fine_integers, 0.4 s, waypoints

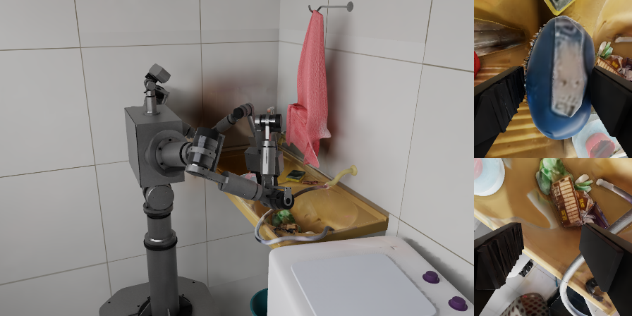R 349 -213 114, 22 14 -97, 64 -77 3, 57. L 483 65 73, 25 -23 -94, 0 -97 23, 59. Camera -333 -1597 795, 35 87 -34, 93 -37 0
34932,-21253,11399,-28740,-10448,-3943,5669,48321,6529,7326,28847,484,3597,5928

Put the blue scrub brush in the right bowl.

34939,-21255,11402,-28735,-10464,-3944,5624,51987,-3355,7957,26752,-4999,6694,2012
